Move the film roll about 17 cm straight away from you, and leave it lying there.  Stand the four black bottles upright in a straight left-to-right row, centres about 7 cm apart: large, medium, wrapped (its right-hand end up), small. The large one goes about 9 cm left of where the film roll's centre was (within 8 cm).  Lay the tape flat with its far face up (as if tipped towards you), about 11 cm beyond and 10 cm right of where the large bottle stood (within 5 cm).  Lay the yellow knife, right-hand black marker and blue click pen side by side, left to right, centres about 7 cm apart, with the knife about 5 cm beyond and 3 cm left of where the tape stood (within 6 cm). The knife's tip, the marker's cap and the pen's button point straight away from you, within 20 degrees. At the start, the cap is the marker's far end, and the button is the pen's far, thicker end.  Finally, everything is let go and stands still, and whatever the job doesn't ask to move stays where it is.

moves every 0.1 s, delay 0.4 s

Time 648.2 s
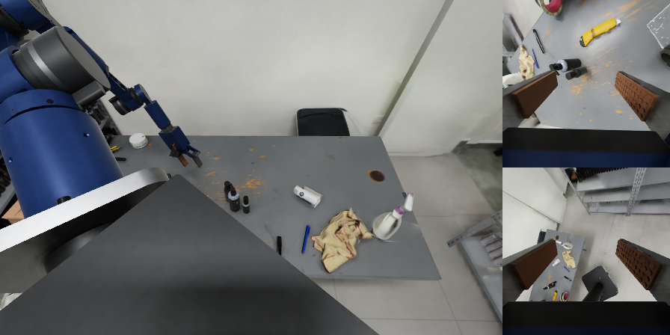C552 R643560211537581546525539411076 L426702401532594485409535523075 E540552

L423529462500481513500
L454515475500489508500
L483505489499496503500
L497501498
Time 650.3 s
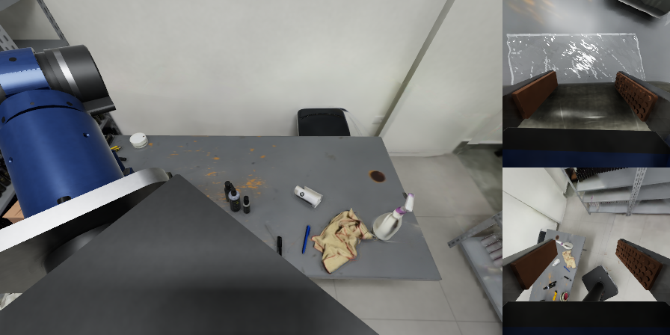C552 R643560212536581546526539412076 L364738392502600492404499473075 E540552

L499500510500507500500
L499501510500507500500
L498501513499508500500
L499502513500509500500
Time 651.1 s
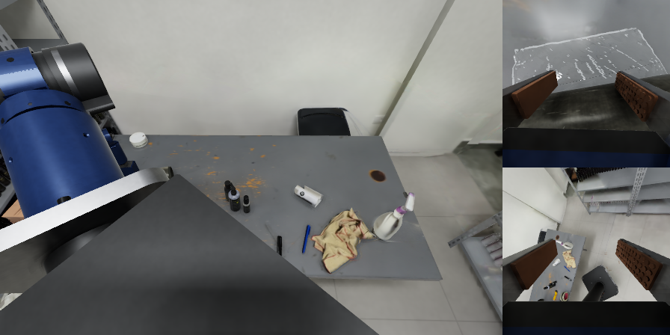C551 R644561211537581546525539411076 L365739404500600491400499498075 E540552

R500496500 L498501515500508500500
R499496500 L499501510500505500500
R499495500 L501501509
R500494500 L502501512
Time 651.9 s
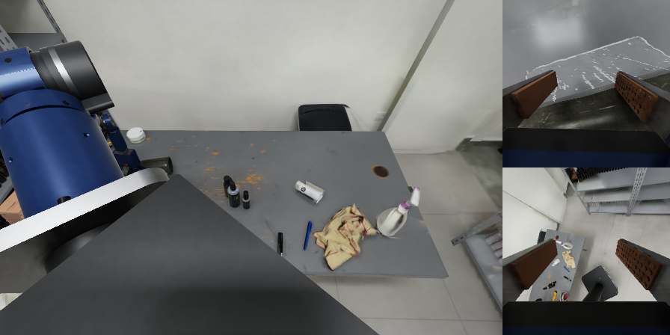C552 R646554211537581546525539411076 L367731412498599489401500513075 E540552

R500495500 L501501509499500500500
R499494500 L502500512
R499496501 L502502515
R500496500 L502501515
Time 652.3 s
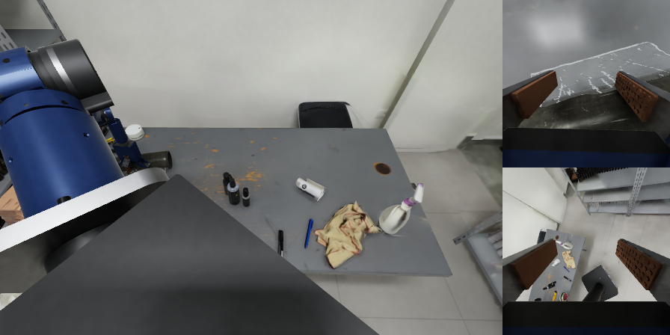C552 R645548211537581546525539411076 L368725418499599490401500513075 E540552

R500495500 L503501514
R499493501 L502501510
R499493500 L502501511499500500500
R500492500 L502500513
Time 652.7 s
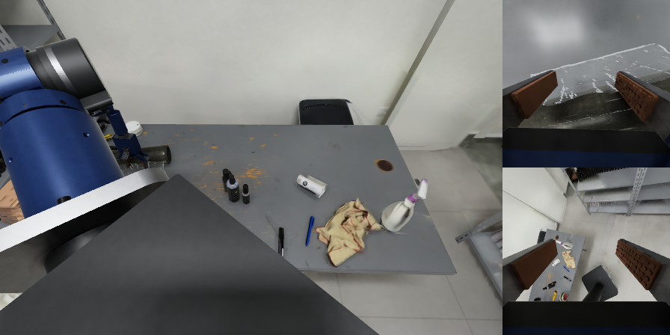C552 R640542210537581546525539411076 L364719423498599488401500513075 E540552

R500495501 L503502515
R499496500 L502502515
R499494500 L502502512
R500492501 L501501510
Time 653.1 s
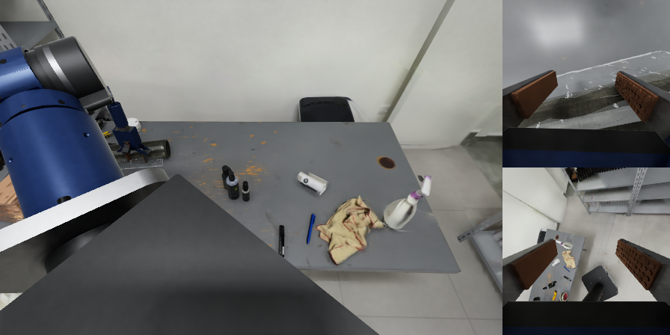C552 R644537212537581546525539411076 L368714428498599487401500513075 E540552

R500490500 L502500510
R499493500 L500498503499501500493
R499493501 L499494493498501500493
R500492500 L499491490498500501495
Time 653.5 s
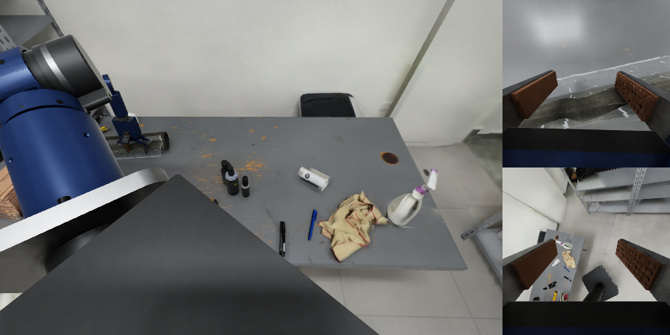C552 R646529212537581546525539411076 L370705432499599487401500512075 E540552

R501490500 L499490489
R500495500 L499491489498500500500
L498490488
R500504500 L499492489498500500500
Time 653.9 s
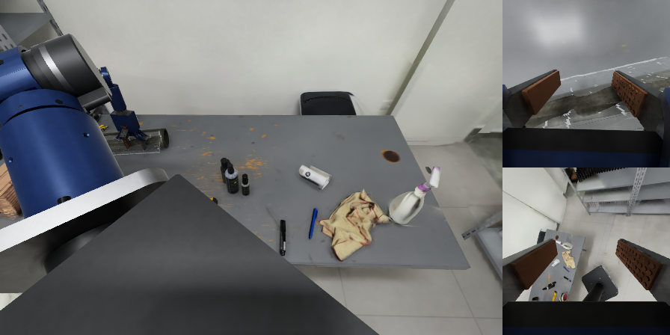C552 R644523213537581546526539412076 L367697432498599486401500513068 E540552

R500505500 L497487491
R500505500 L498491491498500501500
R500503500 L499491488
L499490490498500500500
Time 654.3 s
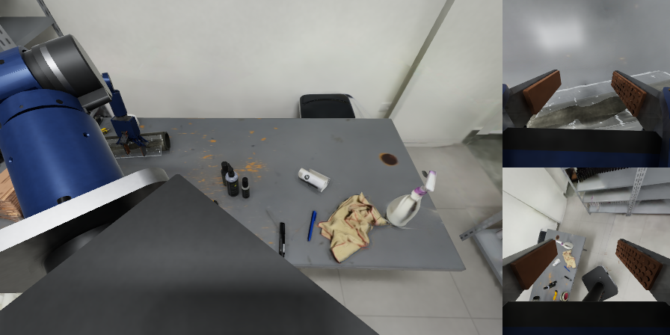C552 R645527212537581546525539411076 L369700428498598483401500513068 E540552

L498490489
L497491490499500500500
L498491490498500501500
L499495495
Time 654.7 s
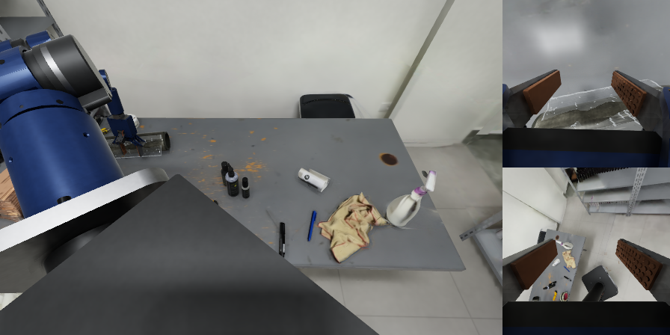C552 R646528212537581546525539411076 L370697422498598479401501514068 E540552

hold
hold
hold
L499500502501498500500
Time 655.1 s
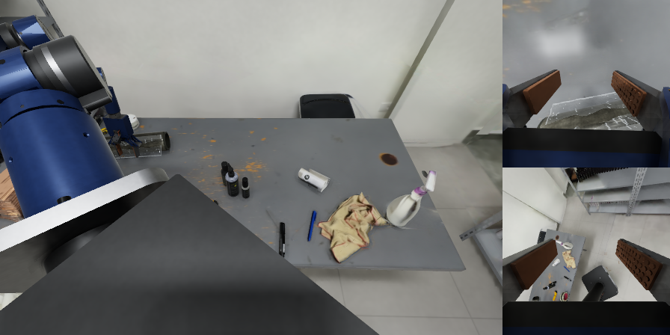C552 R646528212537581546525539411076 L368694419496597477401499513068 E540552

L497502506503492500500
L495503510506484501500
L490503515509477502500
L484502518510471502500
L477500521512466503500
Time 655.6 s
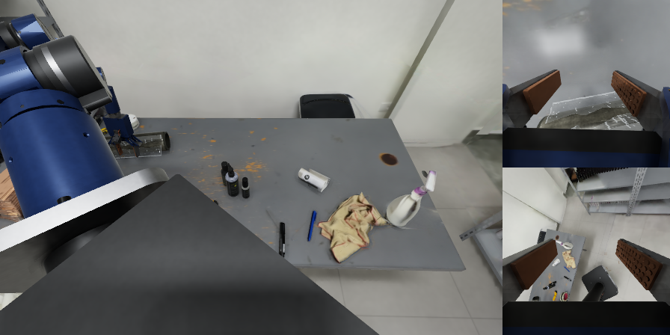C552 R646528212537581546525539411076 L368694420498598479400499508068 E540552

L470498523513462503500
L463494522514459502500
L455490520515458503500
L449487517514458503500
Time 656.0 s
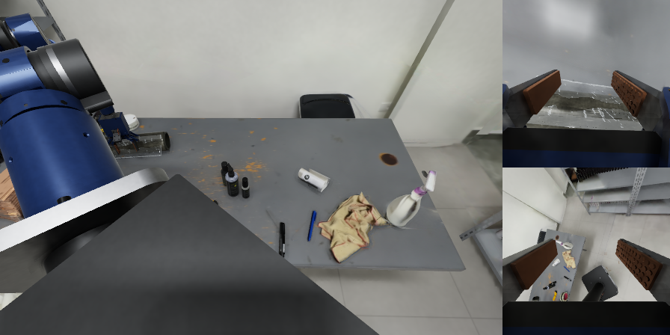C552 R646528212537581546525539411076 L362695430500600496407498463068 E540552

L446484514514460502500
L446482509514463502500
L450482504513467502500
L457484501511473502500
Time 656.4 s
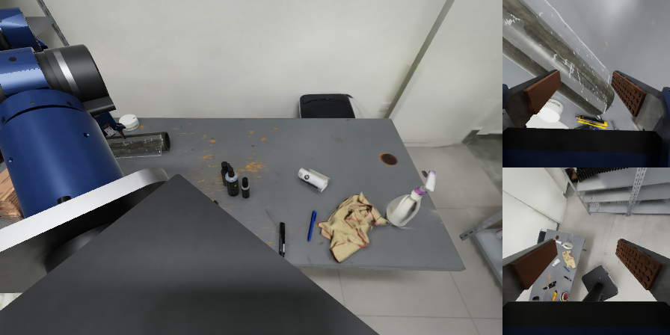C552 R646528212537581546525539411076 L343691439492598517449510414068 E540552

L467487499508481501500
L481492498504490501500
L493497499501496500500
hold
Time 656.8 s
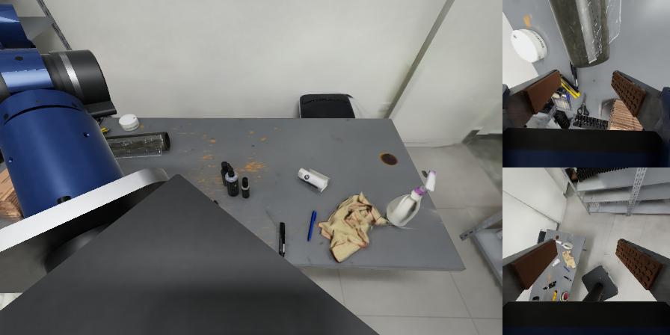C552 R646528212537581546525539411076 L322684443477593529497529404068 E540552

hold
hold
hold
L501506500500500500460
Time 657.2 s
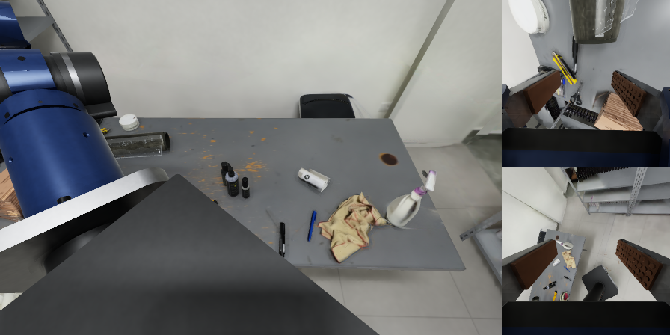C552 R646528212537581546525539411076 L317682443474592530506533406068 E540552

L501511501500500501460
L502514500500500500460
L502514500500500500463
L501512500500500500479
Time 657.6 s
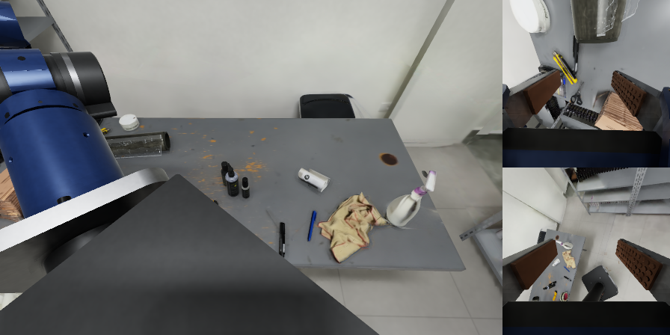C552 R646528212537581546525539411076 L317682442474592530506533406058 E540552

L502513501
L502514501
L502515500
L502514500
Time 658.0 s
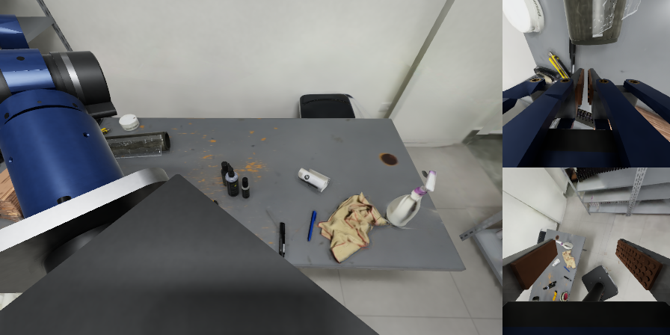C552 R646528212537581546525539411076 L317688443474592530505533406000 E540552

L502512501
L506511501
L509510501
L512505502
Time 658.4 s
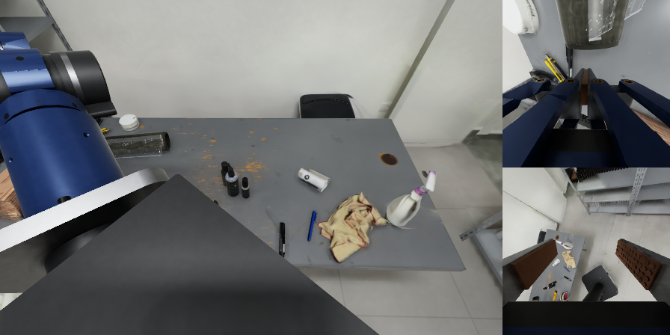C552 R646528212537581546525539411076 L317694443474592530506533406000 E540552

L514501502
L515499502
L514499502
L514500502
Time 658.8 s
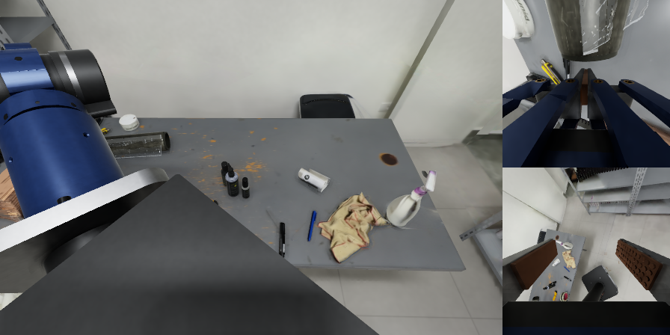C552 R646528212537581546525539411076 L321698443474592530506532406000 E540552

L514499503
L514499502
L512499502
L509499502
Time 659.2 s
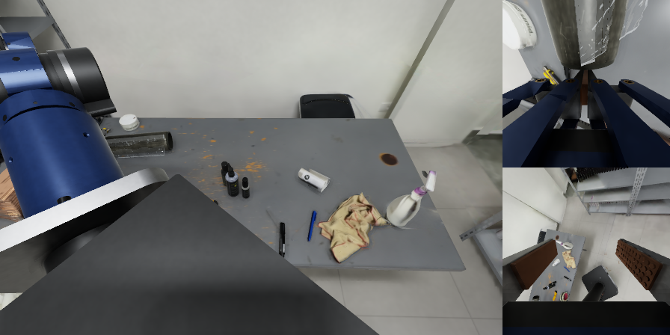C552 R646528212537581546525539411076 L327698444473592530506533406000 E540552

L501498501
L494497499
L495498499
L497494500500500500540
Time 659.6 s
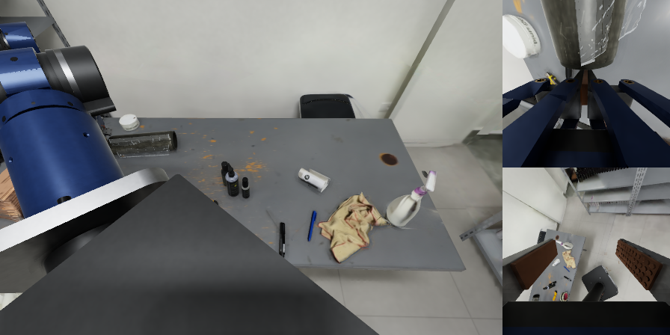C552 R646528212537581546525539411076 L332698445473592530506533406000 E540552

L496488500500500500540
L495486500500500501540
L495486500500500500540
L495486500500500500528
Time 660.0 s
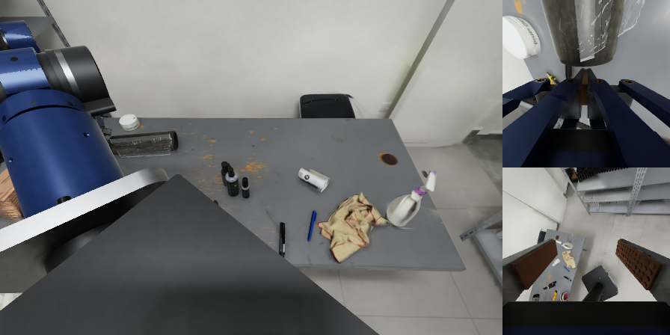C552 R646528212537581546525539411076 L331697445474592530506533406008 E540552

L495490500500500500515
L498495500
hold
hold
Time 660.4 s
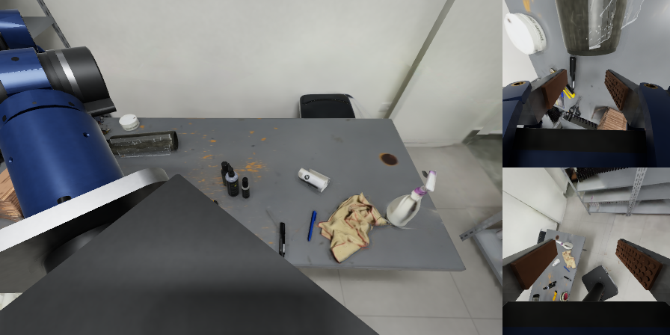C552 R646528212537581546525539411076 L329691445474592530506533406065 E540552

hold
hold
L519505496498502496500
L569516484492507486500
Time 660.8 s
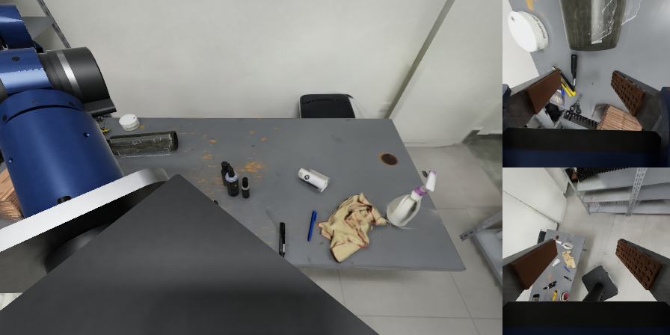C552 R646528212537581546525539411076 L328690445474592530505533406068 E540552

L620519470487512476500
L643508462486516471500
L632493462488515473500
L586488474493510482500
L532493491498504493500
L505498500
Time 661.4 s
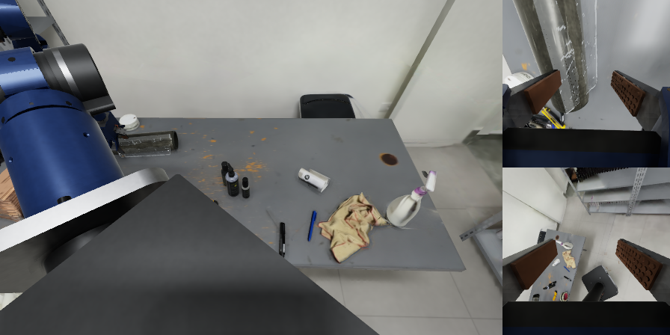C552 R646528212537581546525539411076 L373696431509599514496515401068 E540552

L500500501
hold
hold
L521504496499503496500
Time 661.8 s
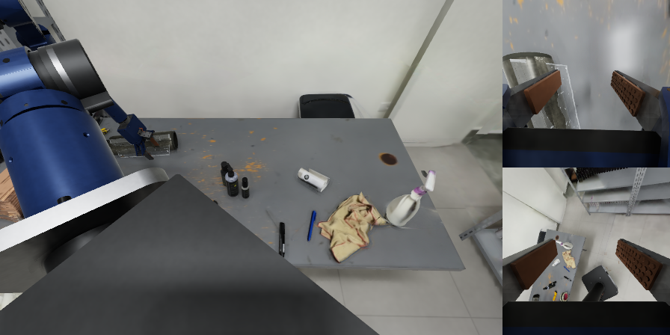C552 R646528212537581546525539411076 L395693424526596506489509401068 E540552

L574513485494509486500
L625516471489516476500
L646508460487521473500
L630496458488520476500
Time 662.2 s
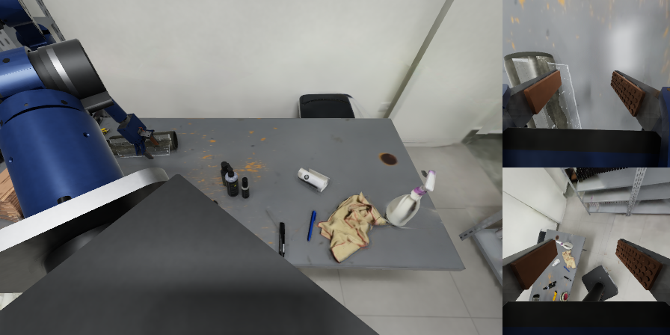C552 R646528212537581546525539411076 L398693425528596506488509401068 E540552

L584493470493514485500
L533497488498506495500
L506499498
hold
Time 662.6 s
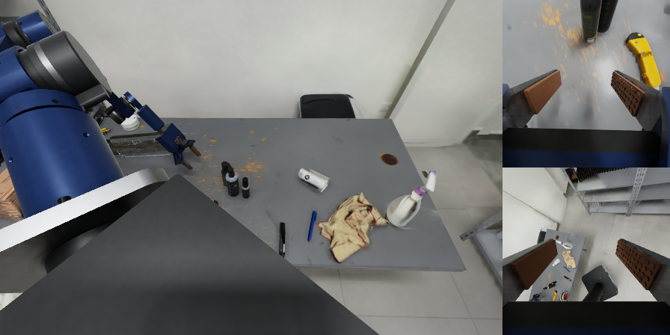C552 R645528212537581546525539411076 L454696408558578476462500407068 E540552

hold
hold
L505503498
L510505496
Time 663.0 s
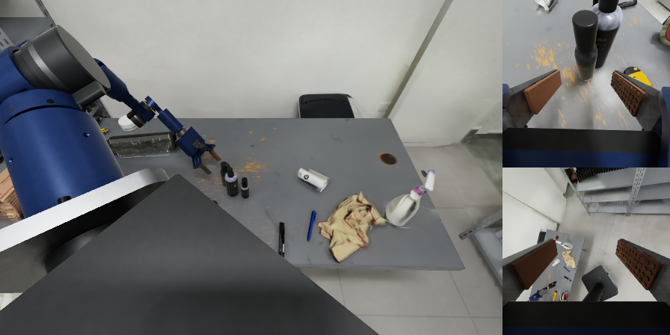C552 R646528212537581546525539411076 L462696405560575472457500410068 E540552

L512506495
L512506495500499499500
L508503497
L507503496
L510505495
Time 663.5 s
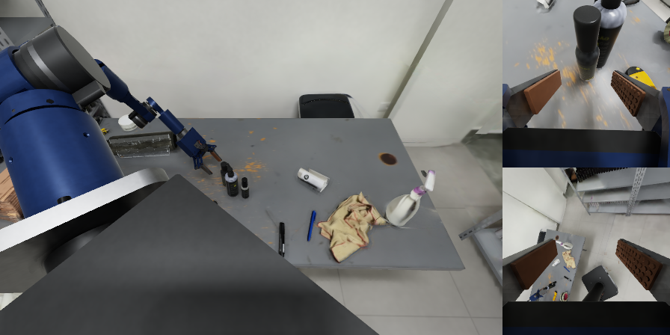C552 R646528212537581546525539411076 L465698404560575472458501409068 E540552

L512506495
L511506496
L508504496
L505502497
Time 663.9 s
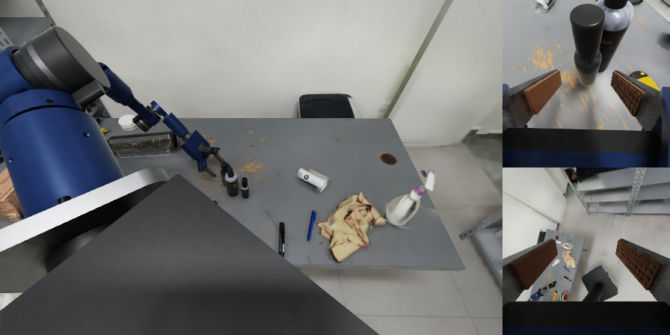C552 R646528212537581546525539411076 L468700403561575473458501409068 E540552

L505502498
L503501499499500500460
L501500499499500500460
L500500500500500500460
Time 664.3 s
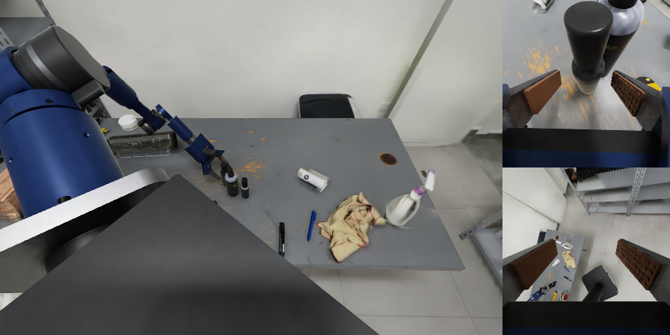C552 R646528212537581546525539411076 L472702401561575473458501409068 E540552

L500500500500500500463
L500500500500500500465
L500499500500500500465
L500500500500500500465
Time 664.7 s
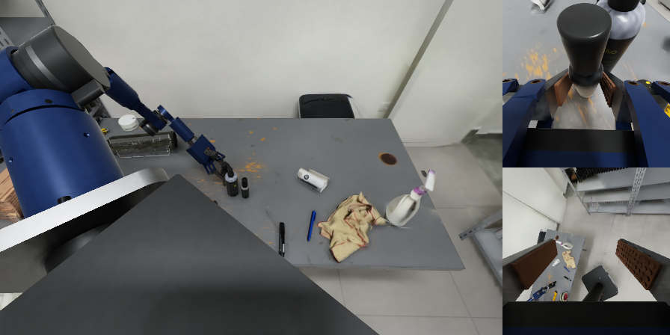C552 R646528212537581546525539411076 L473702400561574472458500409037 E540552

L500494500
L500488500
L500486501
L500485501
L500486500
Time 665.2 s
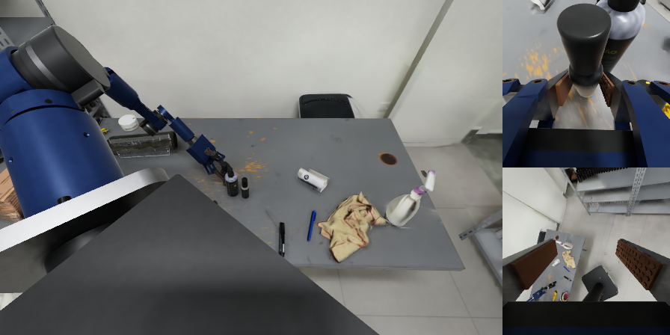C552 R646528212537581546525539411076 L473701400561574472458500409036 E540552

L500486500
L500487501
L500493501
hold
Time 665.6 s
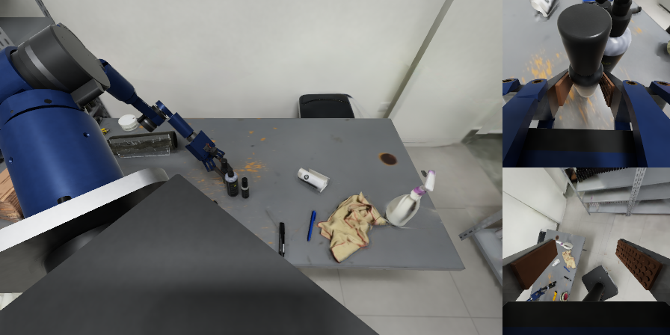C552 R646528212537581546525539411076 L473695400561574472458500409037 E540552

hold
hold
L498499500
L496499501
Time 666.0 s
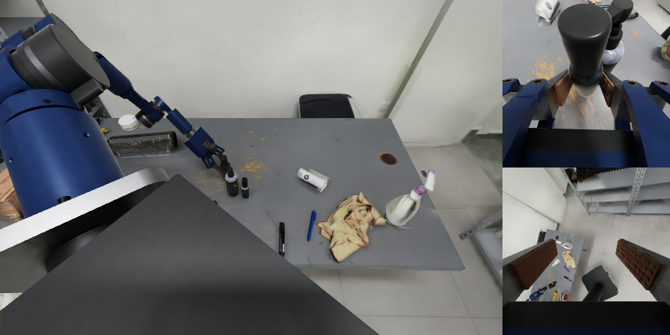C552 R646528212537581546525539411076 L473692400561574472458500409037 E540552

L496499502
L496499501
L497499501
L497498501
L497498501
L497499501
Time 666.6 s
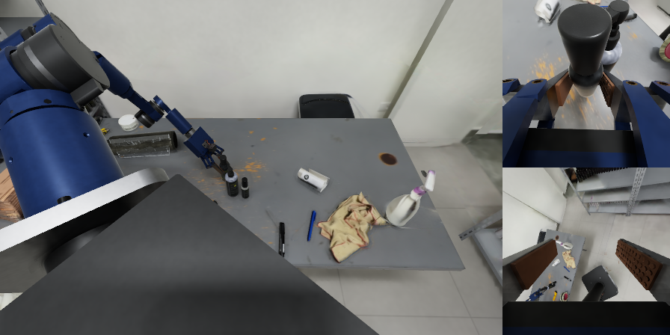C552 R646528212537581546525539411076 L472692400561574472458500409037 E540552

L498500501
L498499501
L498499500
L498499500
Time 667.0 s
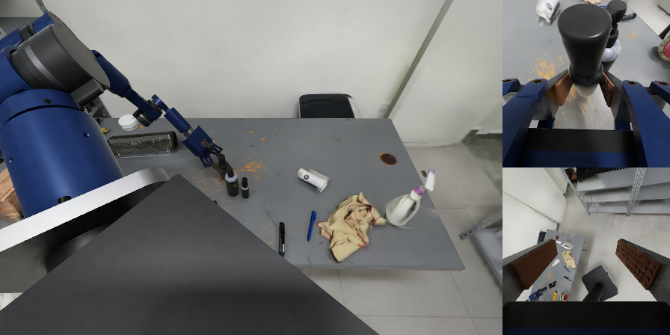C552 R646528212537581546525539411076 L471691400561574472458500409037 E540552

L497499501
L497499501
L498499500
L498499501
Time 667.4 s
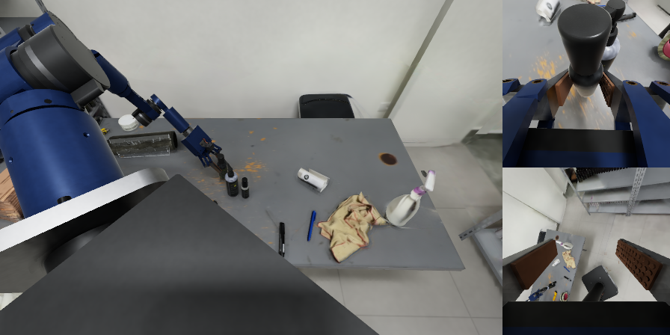C552 R646528212537581546525539411076 L470691401561574472458500409037 E540552

L498499501
hold
hold
hold
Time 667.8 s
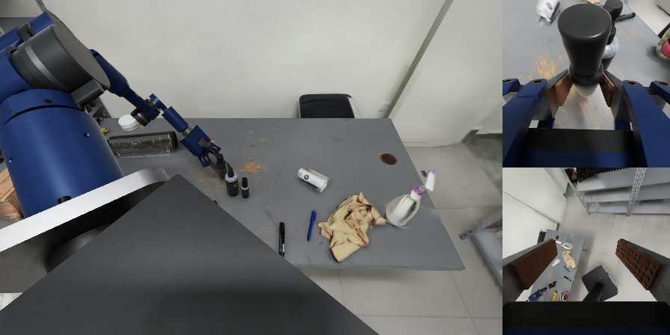C552 R646528212537581546525539411076 L469690401561574472458500409037 E540552

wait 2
L499500499
L497500498498497499490
L495501496497494498490
L492502494496492498490
L488502494494489498490
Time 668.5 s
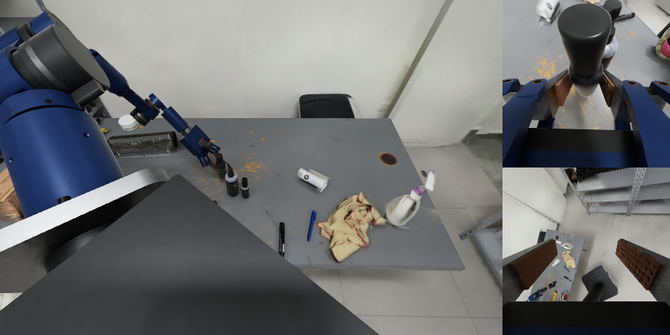C552 R646528212537581546525539411076 L469690401561574472458500409037 E540552

L484503495493486498490
L479504496493484497490
L474504498493482497490
L469505500494480498490
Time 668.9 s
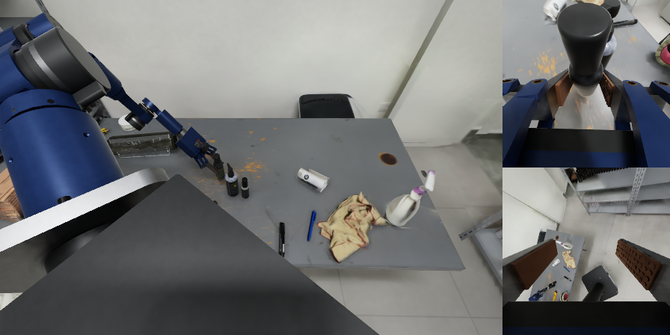C552 R646528212537581546525539411076 L466691400567570475470495405037 E540552

L463506503495479499490
L455507505495477500490
L448507506496476501490
L442506507497476502490
